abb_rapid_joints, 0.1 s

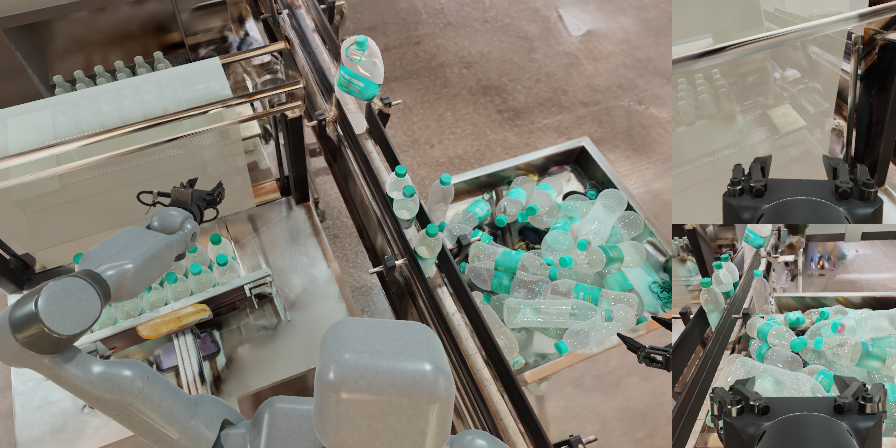R joints 24 -39 -38 91 56 -32 -80, 287 -575 306, 71 39 -59, 47 -88 -3, 89. L joints 81 53 -29 -107 -136 -2 -13, 630 369 257, 86 3 -51, -2 -99 -10, 60. Camera -127 5 1296, 53 3 -85, 6 -100 0
T_ROB_R: MoveAbsJ [24.0,-38.8,-37.6,91.4,56.3,-32.0,-79.5], vmax, fine, tool0;
T_ROB_R: g_MoveTo 89.4;
T_ROB_L: MoveAbsJ [81.4,53.3,-28.8,-106.9,-135.6,-2.3,-13.1], vmax, fine, tool0;
T_ROB_L: g_MoveTo 59.8;

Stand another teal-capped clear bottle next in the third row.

T_ROB_L: MoveAbsJ [87.4,58.2,-41.9,-107.3,-136.0,0.7,-13.1], vmax, fine, tool0;
T_ROB_L: g_MoveTo 60.4;
